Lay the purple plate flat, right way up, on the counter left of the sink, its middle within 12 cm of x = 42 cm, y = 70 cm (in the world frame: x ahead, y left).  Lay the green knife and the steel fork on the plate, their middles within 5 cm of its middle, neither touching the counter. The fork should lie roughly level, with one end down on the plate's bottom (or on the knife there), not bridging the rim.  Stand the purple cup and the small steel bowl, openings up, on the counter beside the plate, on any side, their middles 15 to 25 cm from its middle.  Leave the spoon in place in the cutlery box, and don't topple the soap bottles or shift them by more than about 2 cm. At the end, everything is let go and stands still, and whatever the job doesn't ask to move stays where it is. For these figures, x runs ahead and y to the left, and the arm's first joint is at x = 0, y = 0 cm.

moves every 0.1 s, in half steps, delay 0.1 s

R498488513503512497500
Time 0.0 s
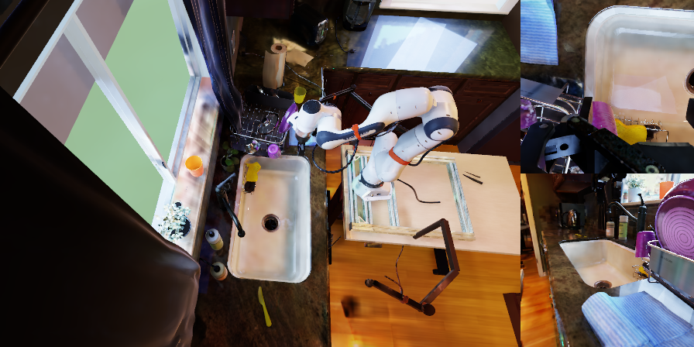C562 R551803449498599511498511401088e666703424

R495474527506522492500
R494452551510542485493
R489432575516558476493
R482424590520568472490
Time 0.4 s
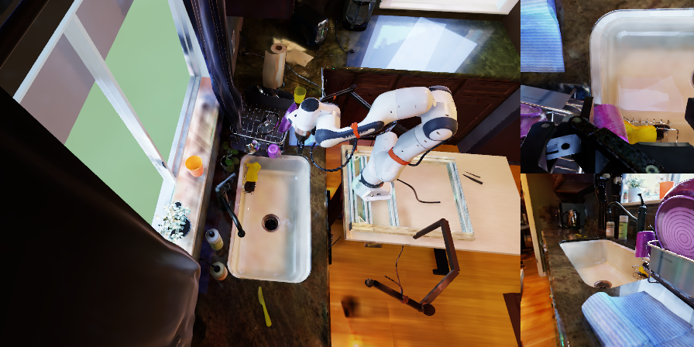C562 R551798453504599513483513402081e663702424

R477426597520574469495
R473436599522578468491
R472444600522580468495
R470456599520580466491
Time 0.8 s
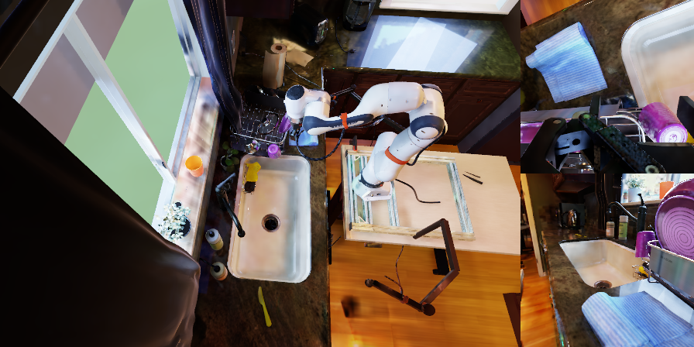C562 R550788466523596517451526417071e650702426

R470462599520580466495
R470470599520580466489
R470476599520582466494
R470484599520582466489
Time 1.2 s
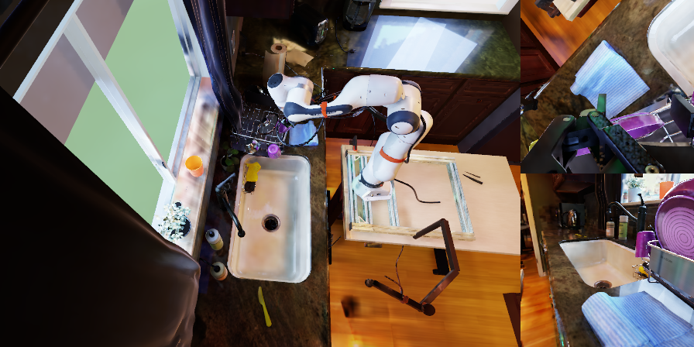C562 R548783481545589511426544449058e629706433

R469488600520582466494
R469494600520580466489
R467500598520580466494
R466502591520578469491
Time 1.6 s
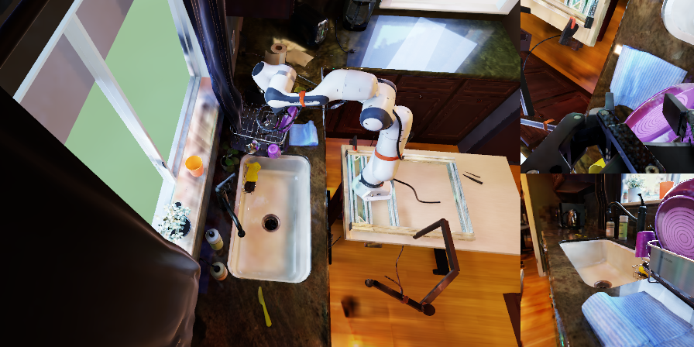C562 R547783493559581500420558481047e612714442

R463504583517576472495
R465504565512564478494
R465504550509552483500
R471502531506532492500
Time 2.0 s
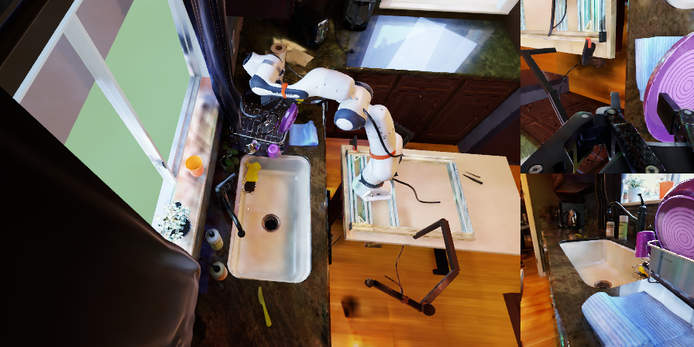C562 R545784505567573485429569514040e596730453

R474500514504518496500
R480494500501510499500
R486490494500508500500
R490490493499506501500
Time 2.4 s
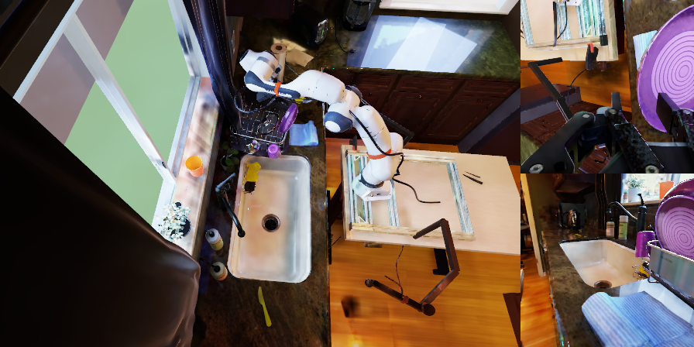C562 R543785507568572484430570518040e591738457

R494494494499506501500
R497498497
hold
hold
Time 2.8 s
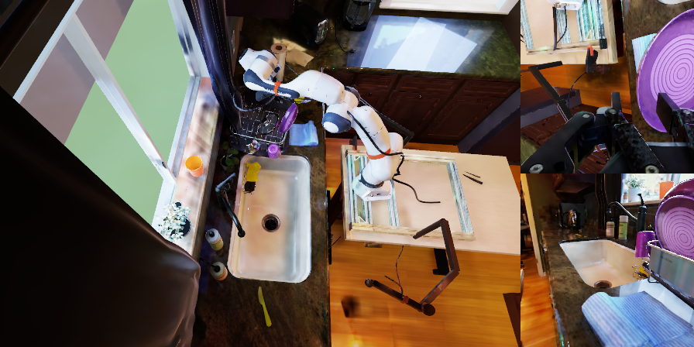C562 R542784506567572482430569519040e590739457

hold
hold
hold
hold
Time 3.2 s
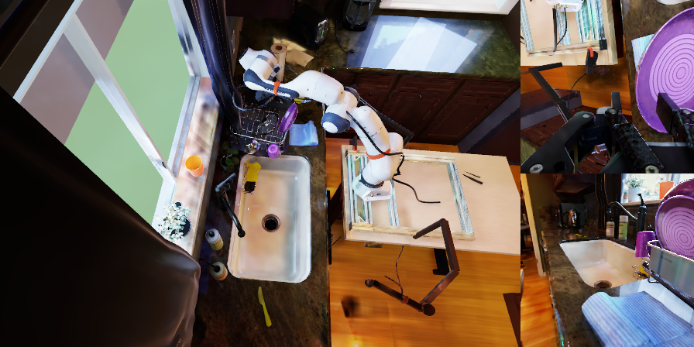C562 R542785506567572481431570519040e591739458

hold
R510516496
R518534493
R528548489
R537554486500500503500
R546548481
R550542477
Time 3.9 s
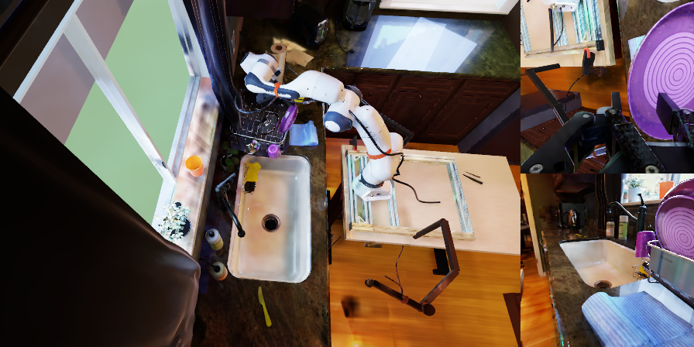C562 R544792507567572481431570520040e593735457

R553536474
R550534474
R540524475
R530516479
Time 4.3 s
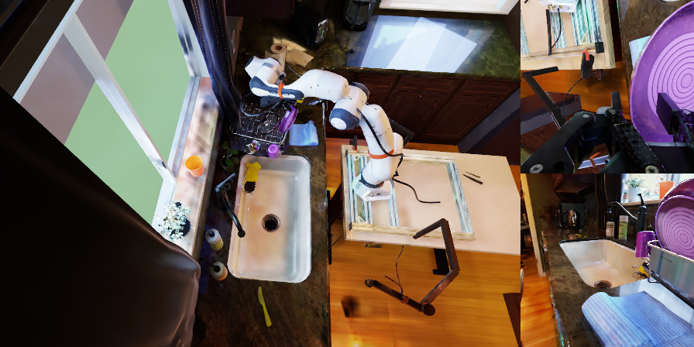C562 R550797505567571480431570520040e597729454

R519508482
R512506486
R507504487503496503460
R506504489503496503460
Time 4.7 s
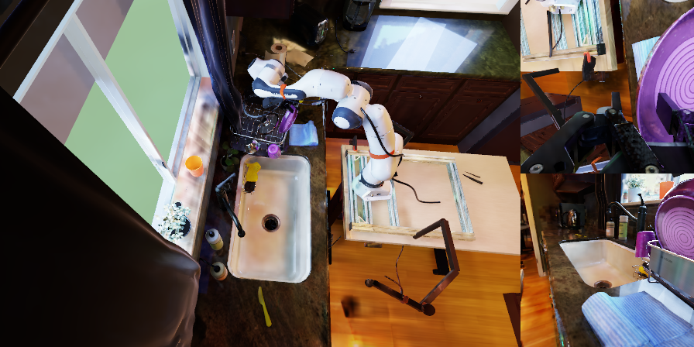C562 R550797505566572480430569520031e599726453

R509504489501498501463
R511504492501498499474
R513508496500500497484
R508508500500500497494
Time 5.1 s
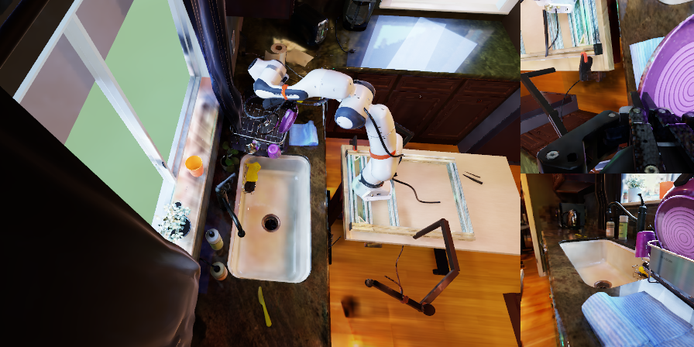C562 R551797503565574481429568521003e601725452

R507508502
R507508502
R507508502
R507508502
R507508502
R507508502
R507508502
R506490503
R506472503
R504440501
R504408501
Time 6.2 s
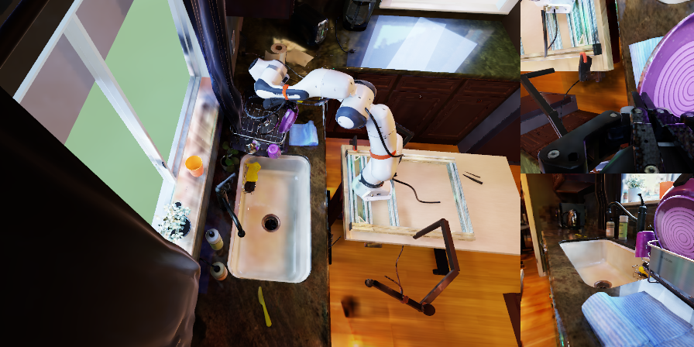C562 R551796503565574481429567521003e601724451

R503386503
R497382508
R497404511
R496426513499496496497
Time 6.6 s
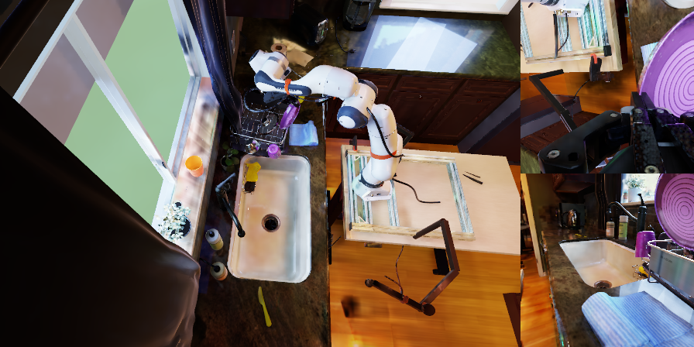C562 R551780502564574480429567522003e602723451

R497456514497496494497
R496474515499496493497
R496488515499496493497
R496494515499496493497
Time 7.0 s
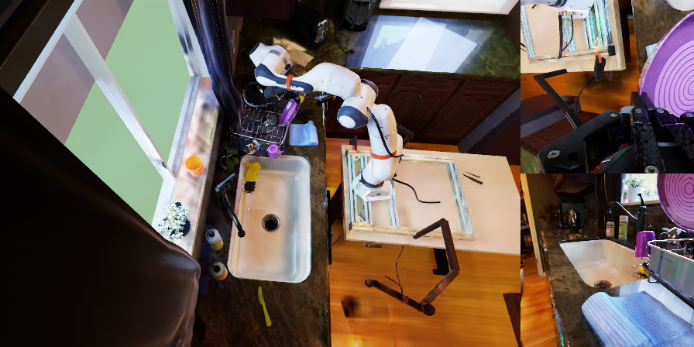C562 R551776502563575480428566522003e602723451

R497494517499496493497
R498494516499496493497
R494494514500496494497
R490492513
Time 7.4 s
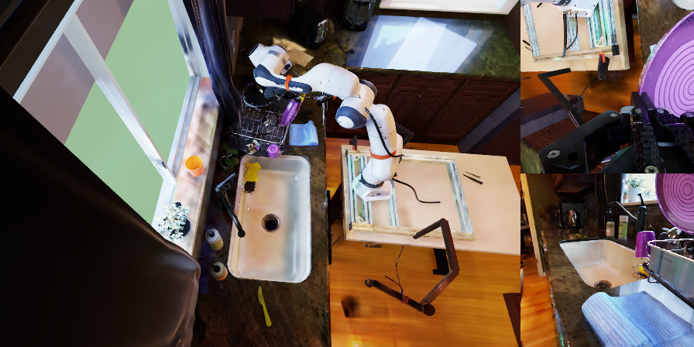C562 R553777502566572480431570520003e601725452

R487488510
R487484507
R491484503
R496488501
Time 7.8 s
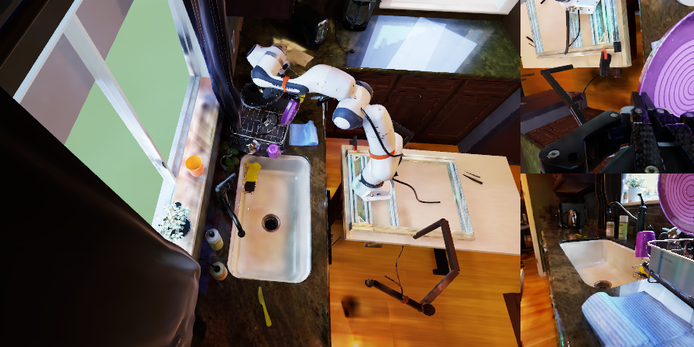C562 R551776504567572481431570520003e599727453

R500496500
hold
R504504499
R504504499
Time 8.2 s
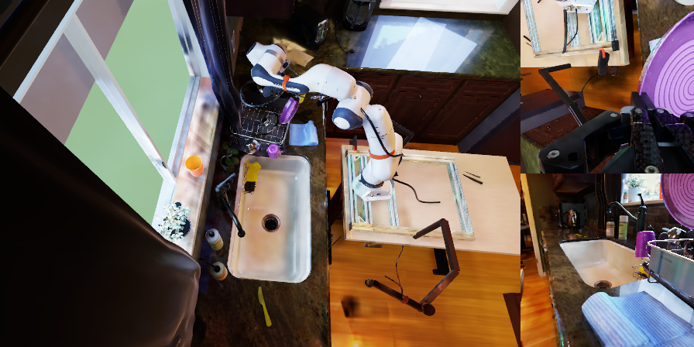C562 R550776504566572481430569520003e599727453

R504504499
R504504499
R503504497
R503502497
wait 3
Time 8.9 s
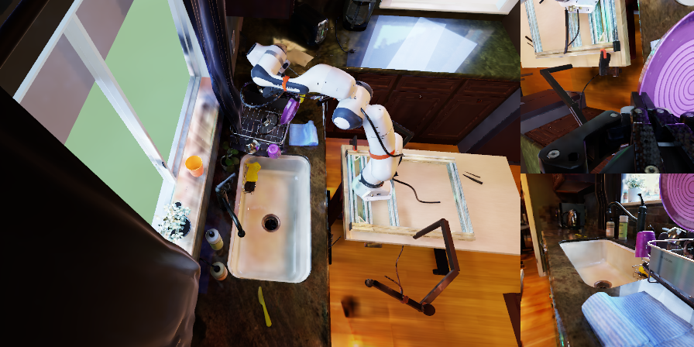C562 R551776504567572481431570520003e599727452

hold
R497498480499496504497
R494496459496492507497
R487496421491484514497
R483494388488478520497
R481496348485472525497
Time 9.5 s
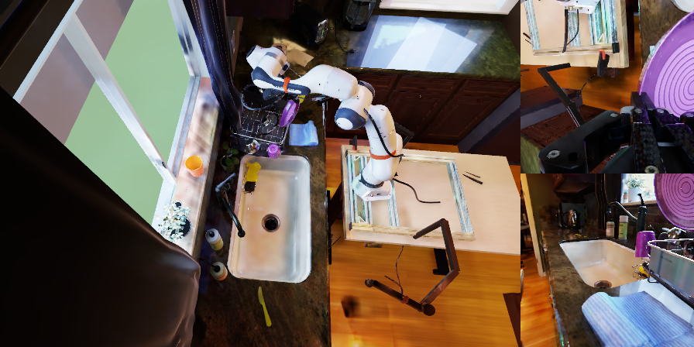C562 R548775494565574484426567511003e604721447

R484496323483468528497
R490502309480466531497
R496506303480466531497
R500514305480468531497
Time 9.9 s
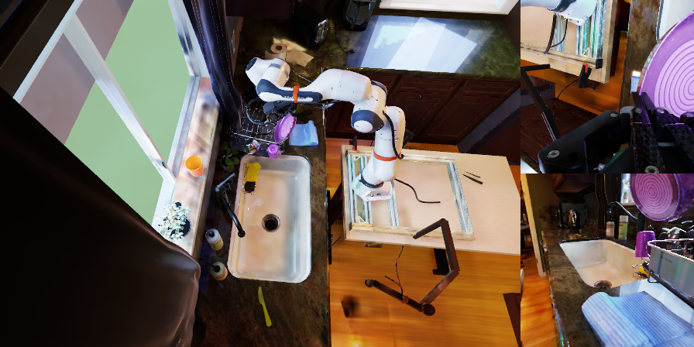C562 R544775471558580489419558493003e613713438

R502520309480468531497
R504526312478468529497
R504528315478468529497
R503532316478468529497
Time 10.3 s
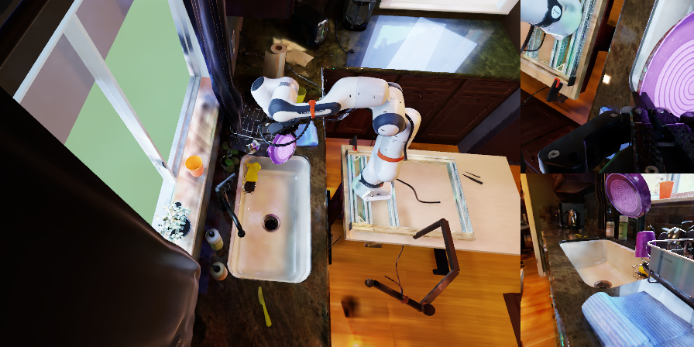C562 R543777442549587491415545473003e626706430

R504532318478470529497
R504536318478470529497
R504538320478470529497
R506540322478470529497
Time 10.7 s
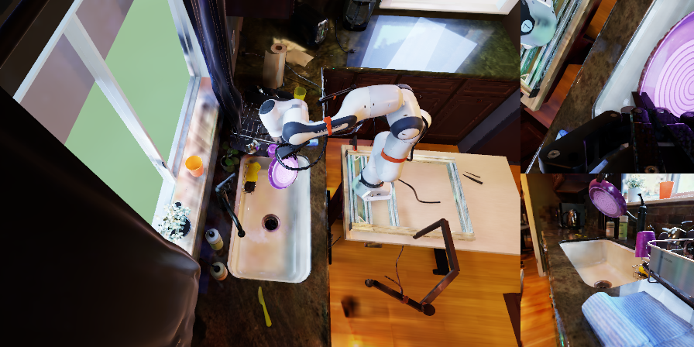C562 R544783414539592491417531454003e635703424

R506542322480472528497
R507546323478472527497
R508548325480472525497
R507550326480472525497
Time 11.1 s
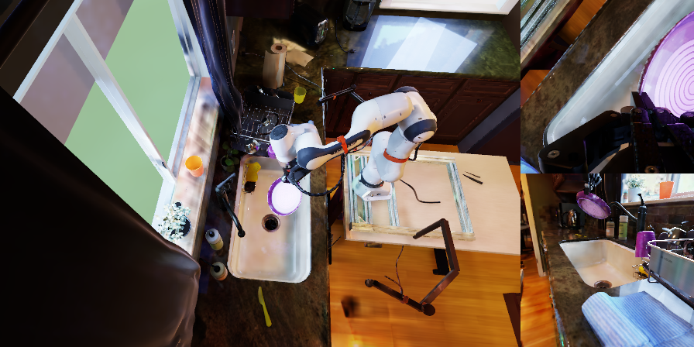C562 R545791388528595489423516438003e641702421

R507550326478474524497
R506550325478474524497
R506550325478474524497
R503550322478474521497
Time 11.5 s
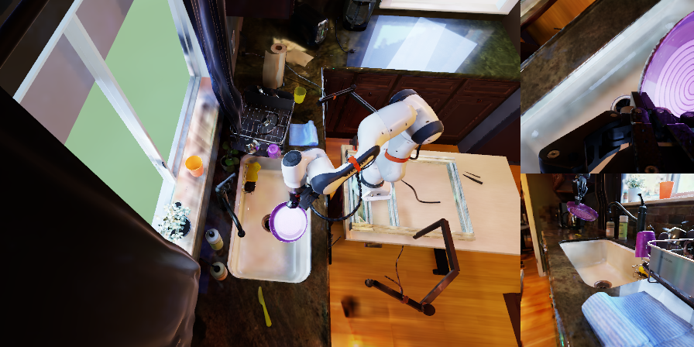C562 R548801359516598485435499424003e642702417

R500554319478472521497
R497556316477472519497
R496556315477472519497
R496556312477472517497
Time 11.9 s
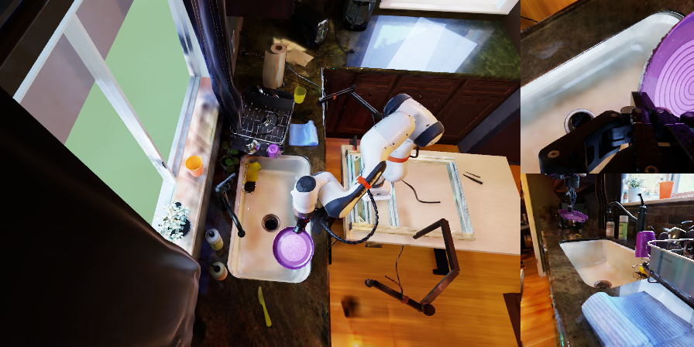C562 R550809337507598481448487416003e638703414

R495556310477472517497
R492556310478472518497
R486556307480472517497
R483564307480474517497
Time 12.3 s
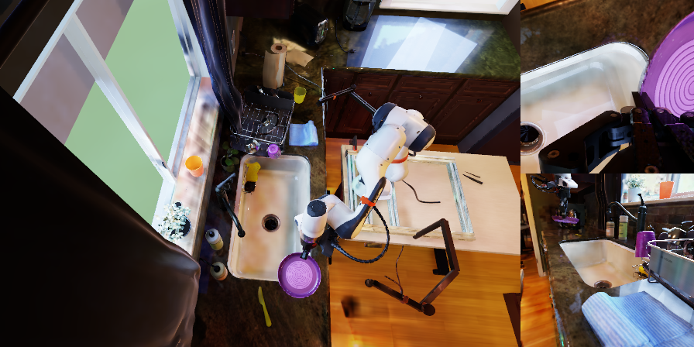C562 R553818311500596473465475410003e628707407

R482572309481476515497
R477594330483482511497
R475614351487490507497
R469620388490498501497
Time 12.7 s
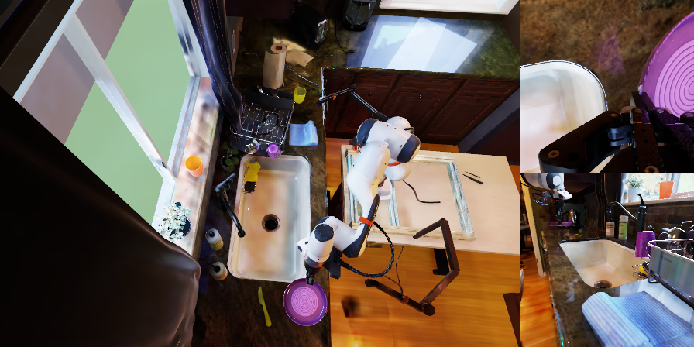C562 R555831289497594466482466408003e615716398

R465616415492502500497
R464592440493506498497
R464570454496508499497
R468548464496510499497
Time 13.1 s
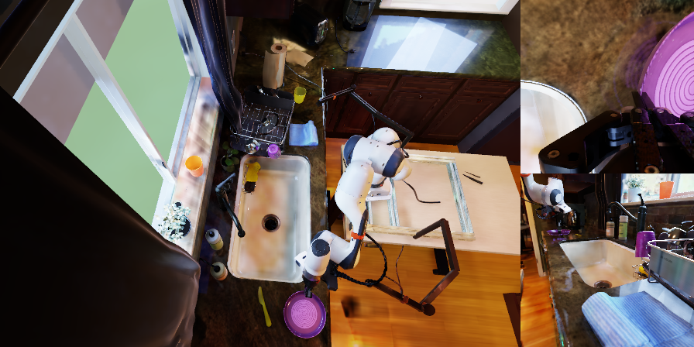C562 R555848281497593464485464408003e606725390

R471536470496510499497
R475520474496510499497
R476510478497510500497
R476504481499508499497
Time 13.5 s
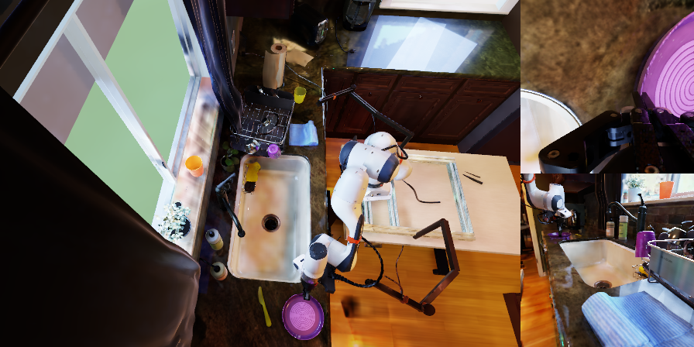C562 R554852280497593464485464408003e604729387

R478502483499508499497
R479502484497510497497
R478502485497510497497
R482504487499508499497
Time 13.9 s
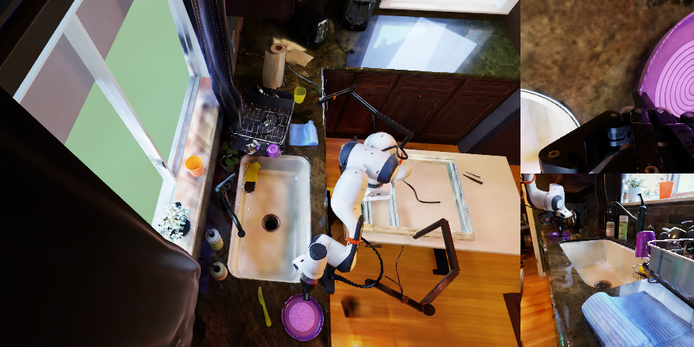C562 R553852279496593463483463409003e604729387

R487504490
R494502494
hold
hold
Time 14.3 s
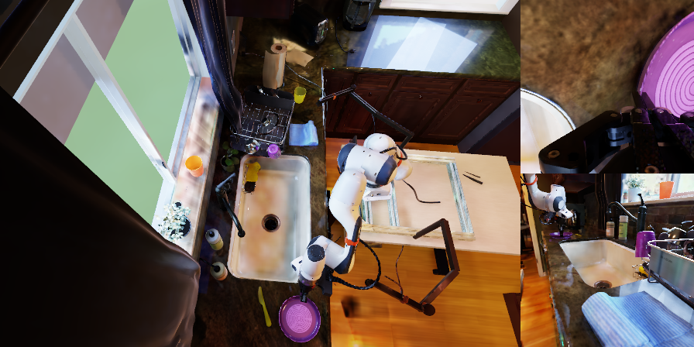C562 R551852277496593463481462409003e603731386

R503500503
R501500504
R501500504
R501500504
R501500504
R501498504
R501498504
R501500504
R501500504
R501498504
R501498504
R501498504
R503498503
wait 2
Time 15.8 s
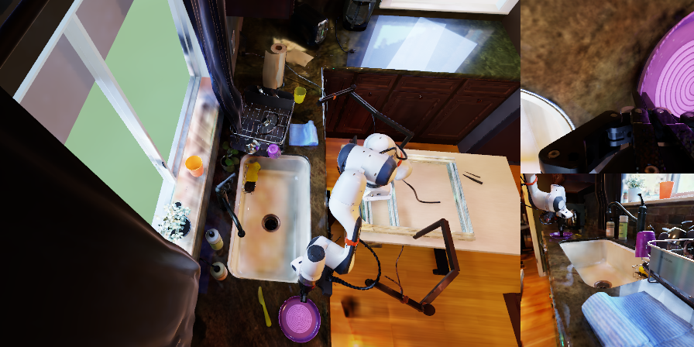C562 R551852277496593463481463409003e603731386

hold
hold
R501498501500500500516
R501498501500500500516
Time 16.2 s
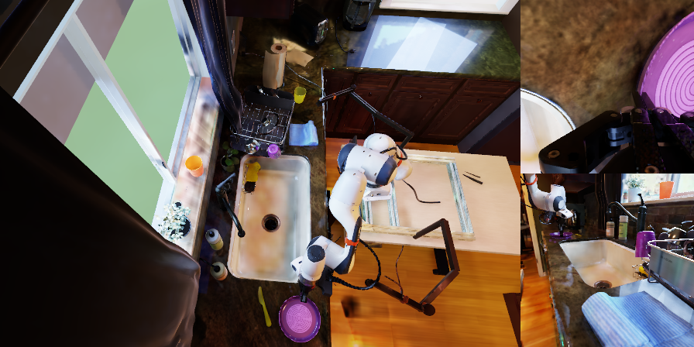C562 R551852277496593463481463409004e603731386

R501496501500500500515
R501496501500500500505
R501476507
R503458514
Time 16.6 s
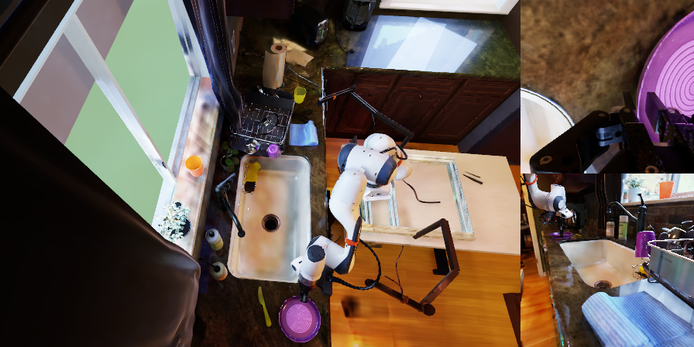C562 R551851278496593463481463409019e604729387

R491430520499506496500
R481408524497514489500
R453428512496534476506
R428456495493550465506
